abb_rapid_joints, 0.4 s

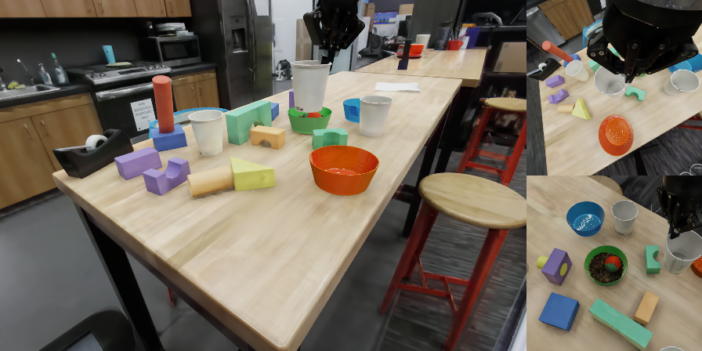R joints 0 -11 -10 -130 8 122 3, 492 -56 187, 4 16 -99, -30 -94 -16, 3. Camera 151 420 262, 66 -57 -49, -67 -74 -4
MoveAbsJ [-0.2,-11.3,-9.8,-130.3,8.3,121.9,2.8], vmax, fine, tool0;
g_MoveTo 3.1;

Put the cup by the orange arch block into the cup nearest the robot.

MoveAbsJ [-5.0,-14.3,-13.5,-130.7,5.4,119.7,5.3], vmax, fine, tool0;
g_MoveTo 2.1;
